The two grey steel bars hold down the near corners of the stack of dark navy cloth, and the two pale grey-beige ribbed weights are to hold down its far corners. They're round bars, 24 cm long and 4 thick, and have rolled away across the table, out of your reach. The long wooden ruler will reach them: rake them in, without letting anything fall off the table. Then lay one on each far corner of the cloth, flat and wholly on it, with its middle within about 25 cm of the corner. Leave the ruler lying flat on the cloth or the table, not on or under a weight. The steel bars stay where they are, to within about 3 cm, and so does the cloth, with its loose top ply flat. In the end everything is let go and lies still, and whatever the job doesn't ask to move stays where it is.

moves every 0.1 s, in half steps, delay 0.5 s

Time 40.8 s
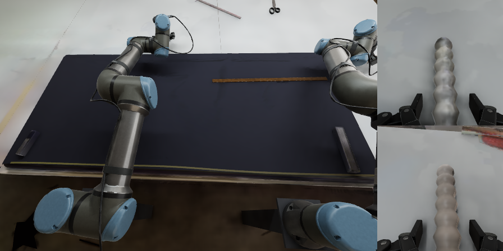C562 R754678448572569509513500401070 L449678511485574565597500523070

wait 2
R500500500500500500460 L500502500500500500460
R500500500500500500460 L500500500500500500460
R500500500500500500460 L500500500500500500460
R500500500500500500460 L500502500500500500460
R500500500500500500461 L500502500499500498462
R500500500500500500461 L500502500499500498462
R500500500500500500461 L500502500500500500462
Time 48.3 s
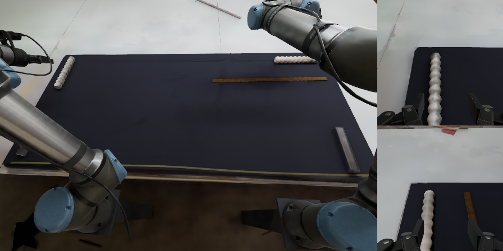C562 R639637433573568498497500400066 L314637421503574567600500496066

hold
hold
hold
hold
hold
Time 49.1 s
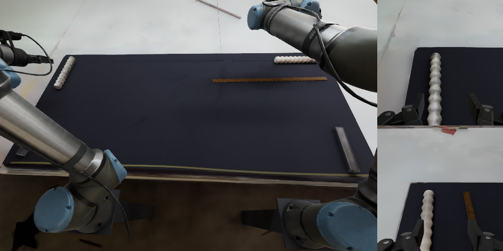C562 R639637433573568497497500400066 L314636421503574567600500496066

done
